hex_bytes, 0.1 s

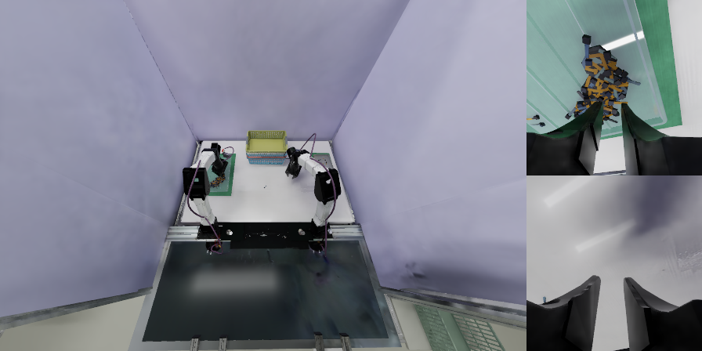R 198 878 533, 8 97 23, 89 3 -45, 28. L -295 893 550, 5 98 18, 94 1 -34, 19. Camera 954, 1 85 52, 100 -1 0

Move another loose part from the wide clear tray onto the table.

77A78B7F57EA7EA824A6882174C80580880B7D3CA8
